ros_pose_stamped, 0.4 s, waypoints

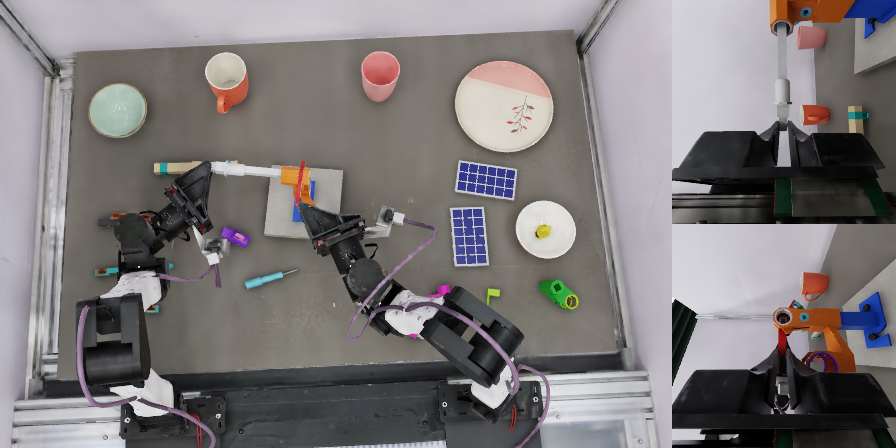R 357 29 176, 93 36 1, 1 1 -100, 13. L 439 208 177, 60 -80 -1, -1 1 -100, 13. Camera -14 -11 1441, 26 -1 -97, -5 -100 0
right_pose: {position: {x: 0.3574, y: 0.0288, z: 0.1763}, orientation: {x: -0.579, y: 0.400, z: -0.402, w: 0.586}}
right_gripper: {position: 0.0127}
left_pose: {position: {x: 0.4387, y: 0.2080, z: 0.1769}, orientation: {x: -0.228, y: 0.675, z: -0.666, w: 0.222}}
left_gripper: {position: 0.0126}

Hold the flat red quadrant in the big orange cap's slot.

right_pose: {position: {x: 0.3565, y: 0.0298, z: 0.1761}, orientation: {x: -0.580, y: 0.400, z: -0.401, w: 0.586}}
right_gripper: {position: 0.0000}
left_pose: {position: {x: 0.4326, y: 0.2076, z: 0.1759}, orientation: {x: -0.232, y: 0.673, z: -0.665, w: 0.223}}
left_gripper: {position: 0.0000}
